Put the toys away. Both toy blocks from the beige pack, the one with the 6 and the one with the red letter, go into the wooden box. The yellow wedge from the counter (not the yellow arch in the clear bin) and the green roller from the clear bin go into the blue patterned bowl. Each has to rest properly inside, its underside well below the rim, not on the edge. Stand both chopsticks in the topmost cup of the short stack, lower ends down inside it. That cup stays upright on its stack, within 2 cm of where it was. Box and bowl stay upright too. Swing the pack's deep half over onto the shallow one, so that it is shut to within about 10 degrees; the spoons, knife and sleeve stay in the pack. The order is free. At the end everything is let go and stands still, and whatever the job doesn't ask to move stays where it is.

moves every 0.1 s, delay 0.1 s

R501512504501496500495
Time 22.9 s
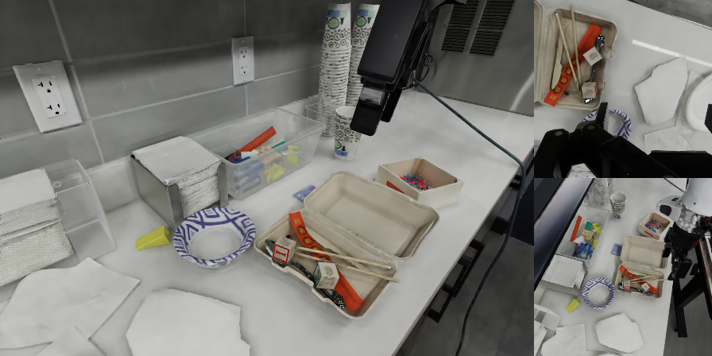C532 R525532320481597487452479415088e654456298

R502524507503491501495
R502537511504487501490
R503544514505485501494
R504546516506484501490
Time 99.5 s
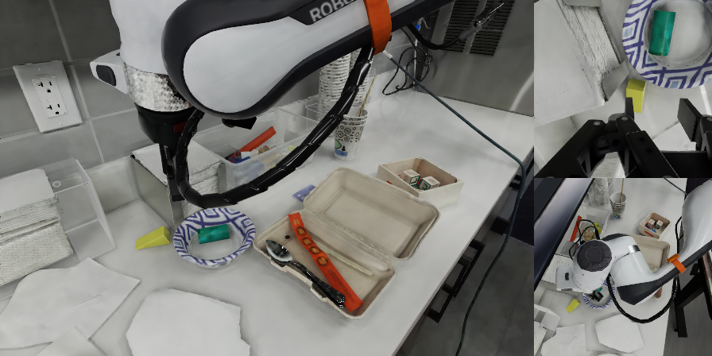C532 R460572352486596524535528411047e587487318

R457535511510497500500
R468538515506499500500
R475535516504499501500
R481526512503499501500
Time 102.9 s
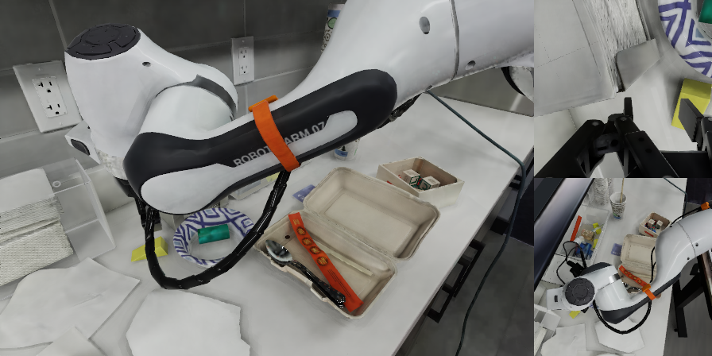C532 R446593359485593534537537415047e573512318

R506501484489500499500
R508502479486500499500
R510502477484500498500
R510507482487500498500
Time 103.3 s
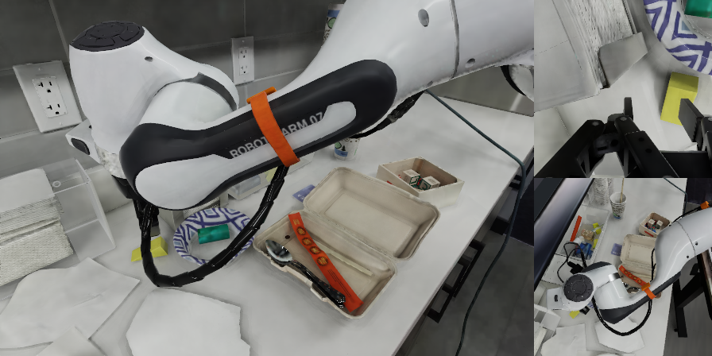C532 R446595355484595526537530412047e573512319

R509511486490500498500
R508515491494500498500
R507517493496500498500
R504513495
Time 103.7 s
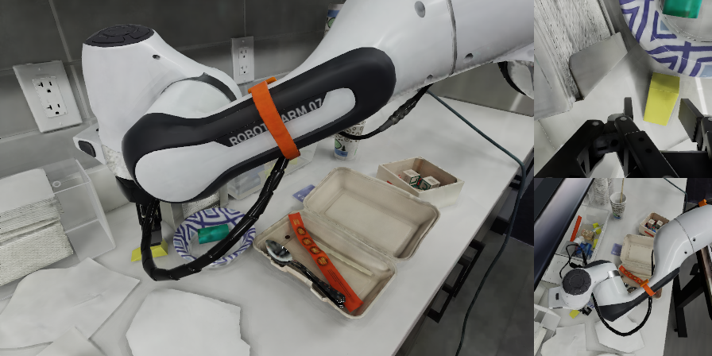C532 R448598352486597518538523410047e574511320

R501513496
R499512498
R498512498
R497513498
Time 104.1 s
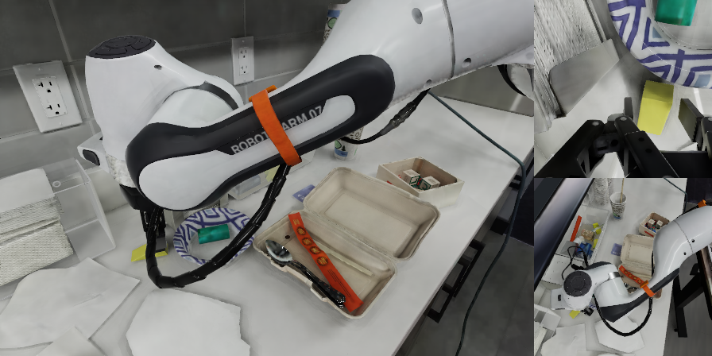C532 R449600352487598518538521410047e574512320

R497513499
R497511499
R497510499
R497510499
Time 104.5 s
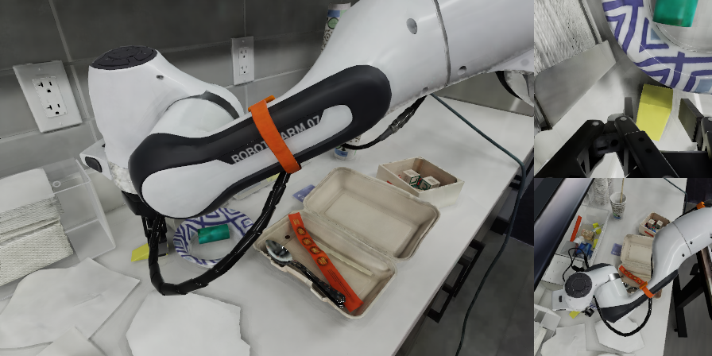C532 R449603351487598518538521410047e573513320

R497508499
R497506499
R497505500
R497504500
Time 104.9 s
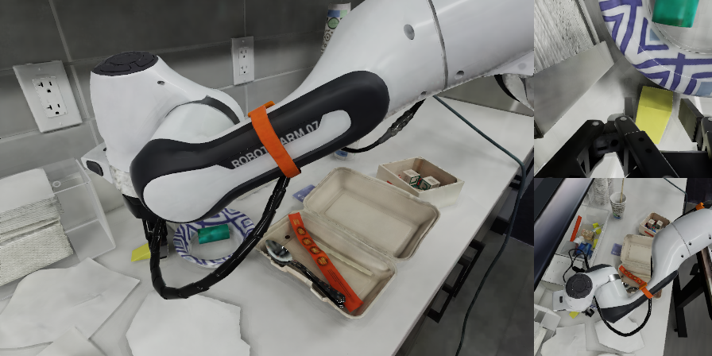C532 R449604351487598517538521410047e573513320

R497503500
R498502500
R498501500
hold
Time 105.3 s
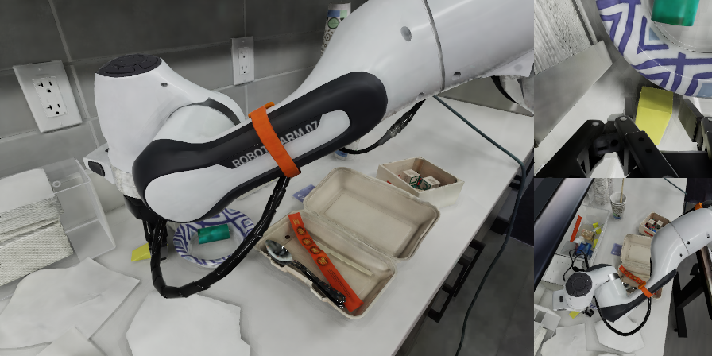C532 R449605351486598516538520410047e573514321

hold
R499499501
R499499502
R499499502
hold
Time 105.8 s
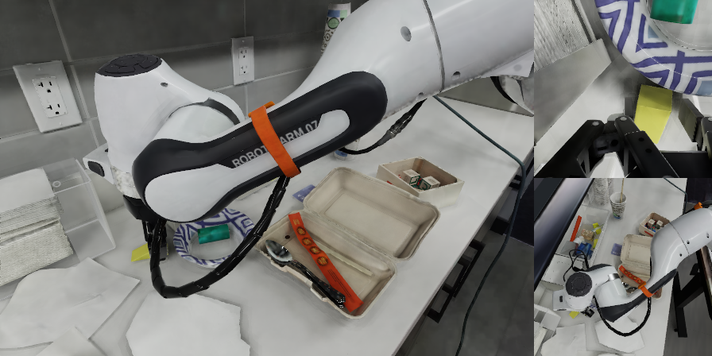C532 R449605351486598515538519409047e573514321

hold
hold
hold
hold
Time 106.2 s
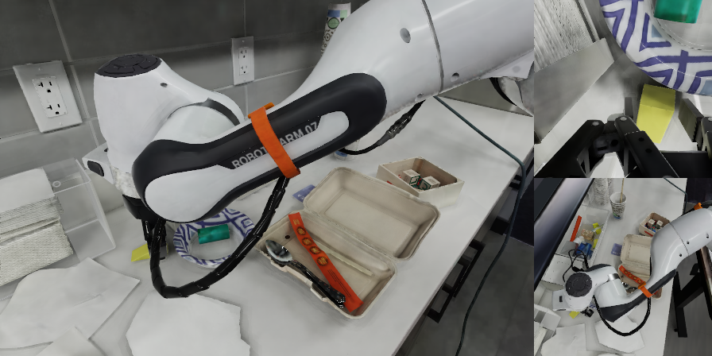C532 R448605351486598516538520410047e573514321

hold
R501500499500500500460
R501500499500500500460
R501500499500500500460
R501500499500500500465
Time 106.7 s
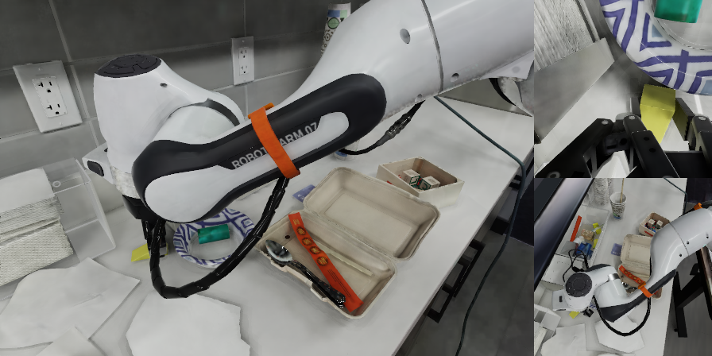C532 R448605351486598516538520410036e573514321

R501500499500500500469
R501500499500500500469
R501500499500500500469
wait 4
R502487499
R502474499
R506461499499501500490
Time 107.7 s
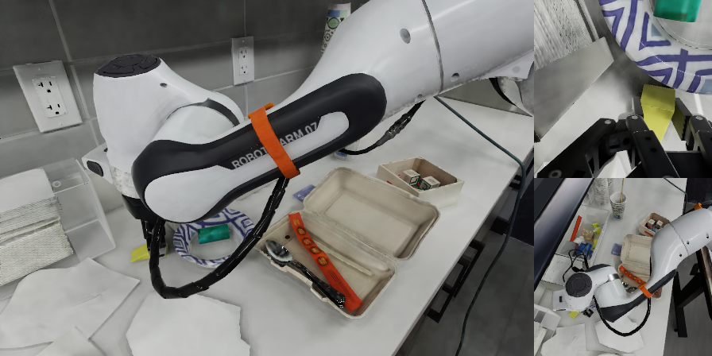C532 R448605351486598516538520410032e573514321

R511452498
R527458498496504497490
R541467497493507496490
R552480497490509496490
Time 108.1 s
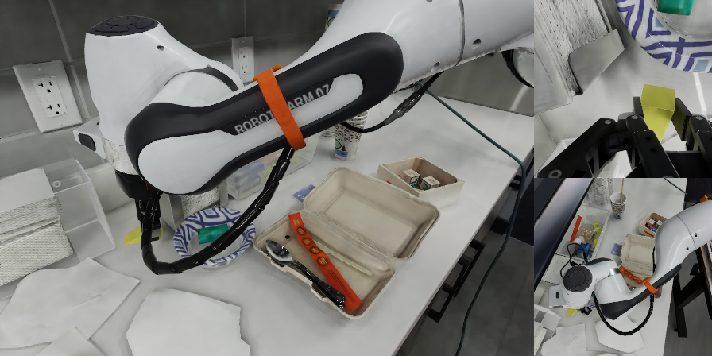C532 R448594351484597517536521409032e576507321

R559489497489510496490
R562493497488510497490
R561495495488510498490
R559497494489510499490
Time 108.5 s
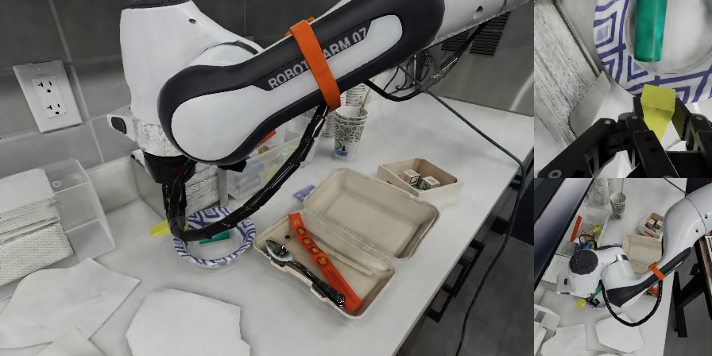C532 R461591352489599510528513405032e582495323

R556498494489509499490
R547504494491508500490
R538509494492507500490
R526508495494505501490
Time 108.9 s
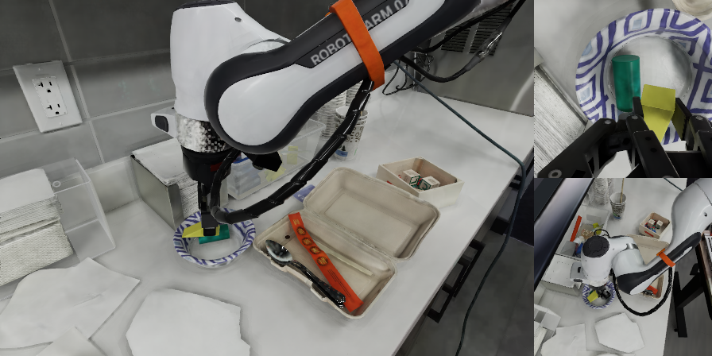C532 R475593352492600503520504402032e590486325

R516509495495503501490
R509508496496502502490
R505507497497502502490
R503503498497502502490
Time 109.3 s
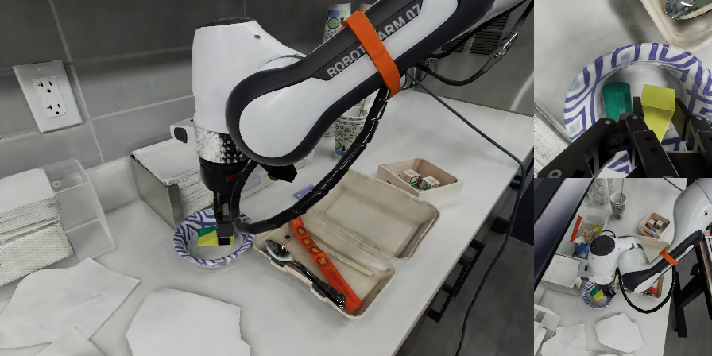C532 R480598351493600500518502402032e591484325

R501502498497502502490
R500502499497502502490
R499503500498502502490
R499503500498501502490
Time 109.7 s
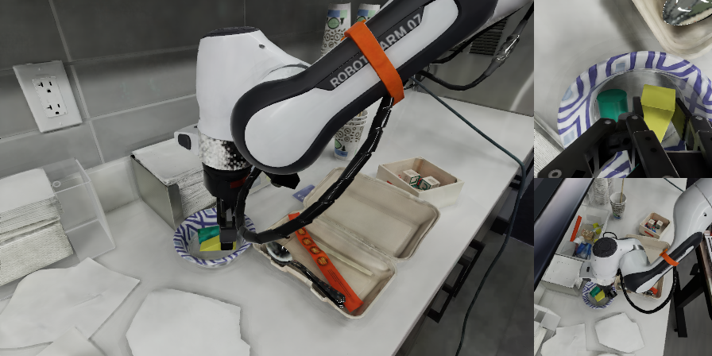C532 R481600351492600500517501401032e591484325

R498504501498501502490
R497505501498501501490
R497503502
R496502502498501502490
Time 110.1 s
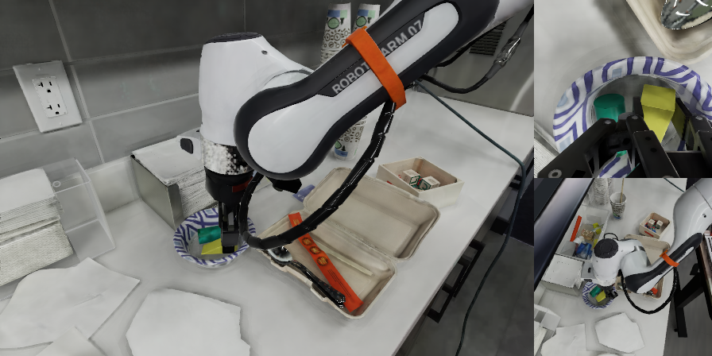C532 R482602350492600500517501401032e591484325

R496501502498501502490
R496500502
R496500503
R496500503
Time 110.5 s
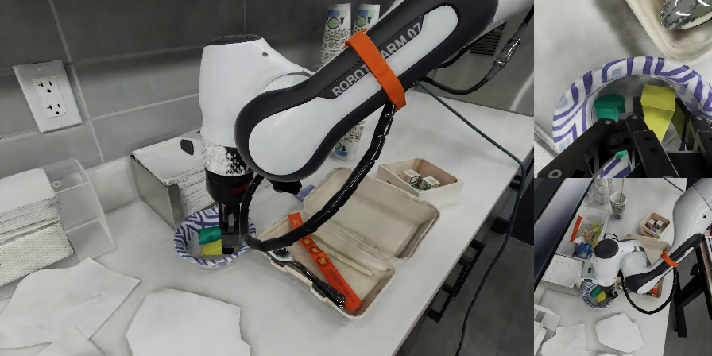C532 R482602350492600500517501401032e591484326

R496500502
R497500501
R497500500
R497499500
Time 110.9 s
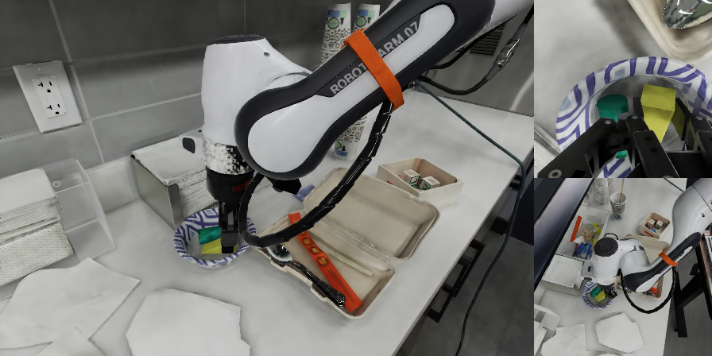C532 R482602351491600499515500401032e591484326

R497499500
R498499500
hold
hold
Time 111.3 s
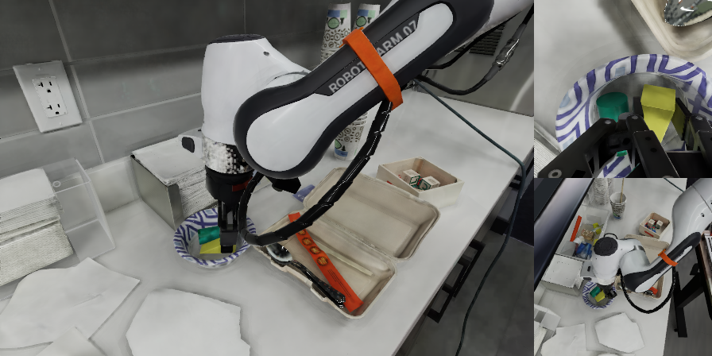C532 R481602351491600498516500401032e591484326

hold
hold
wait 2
R501500500500500499514
R501500500500500499508
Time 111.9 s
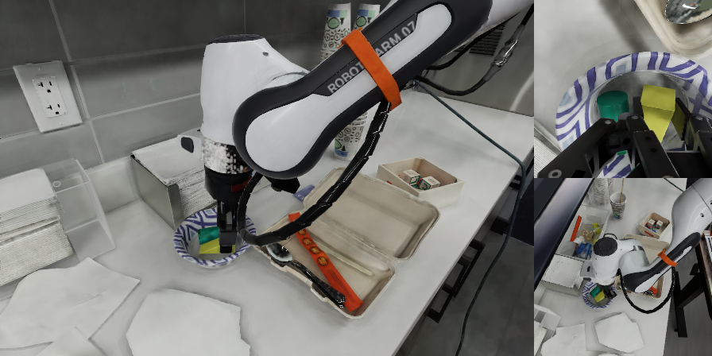C532 R481602351490600498516500401032e591485326

R501500500500500499508
hold
hold
hold
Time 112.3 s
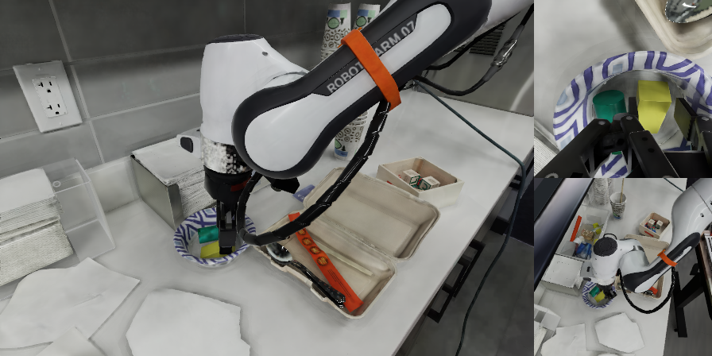C532 R481602351491600498516500401039e591485326

hold
hold
hold
hold
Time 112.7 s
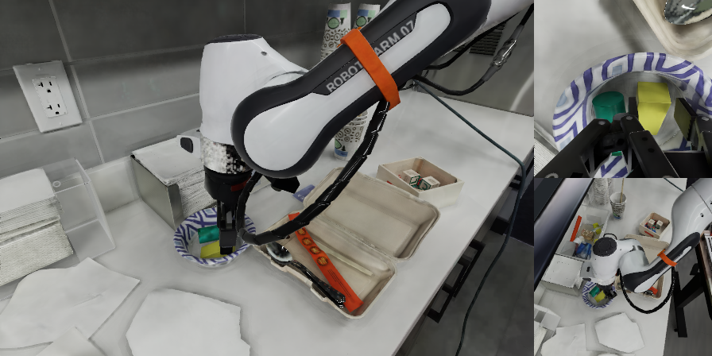C532 R481602351491600498516500401039e591485326

hold
R501487499
R502473498
R506460498500501500500
R510450498499502500500
R521450502497505501500
R531454506495507501500
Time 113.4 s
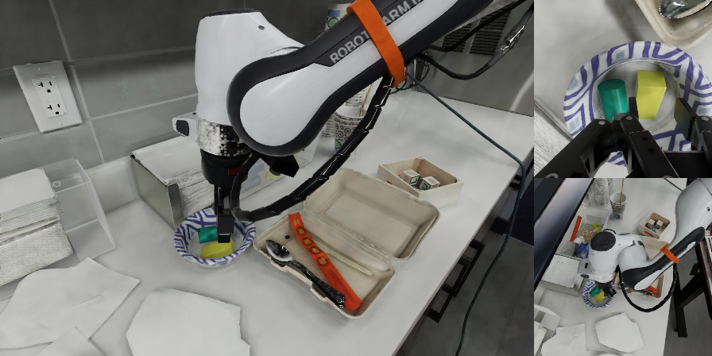C532 R480595351491600498516500401039e593483325

R542468512493509501495
R550479515492511501495
R554488517491512501493
R556492516491512502500
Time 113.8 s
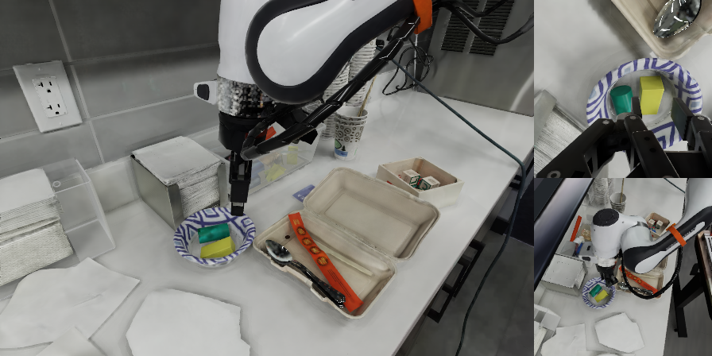C532 R487584355490599493508494400034e600476326

R556492516491512502495
R555492515491513503500
R554491515491513503494
R553491515491513503500
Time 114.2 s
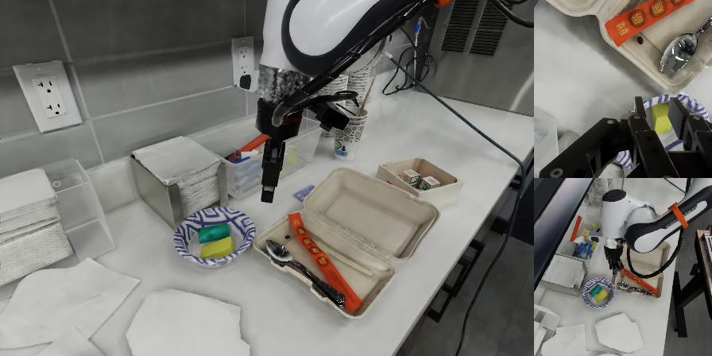C532 R501583363487598483494482402028e609471327

R553492516492514503494
R553492516492514502500
R554492517492514502494
R554491517491514502500
